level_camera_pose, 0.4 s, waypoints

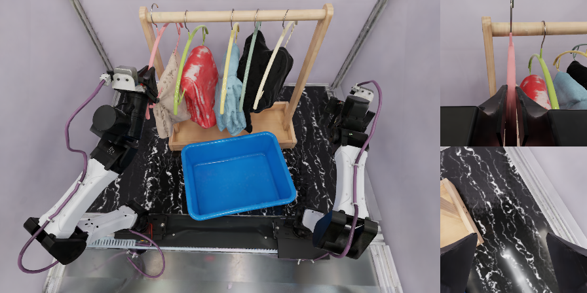R 416 700 504, 42 50 76, 87 0 -48, 88. L -198 456 506, 16 -38 91, 99 0 -17, 11. Camera 972, -1 87 50, 100 1 0
R604675376542550576587500452088 L450614376516462591599500483011

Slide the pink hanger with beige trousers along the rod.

L453615384518463591598500481000
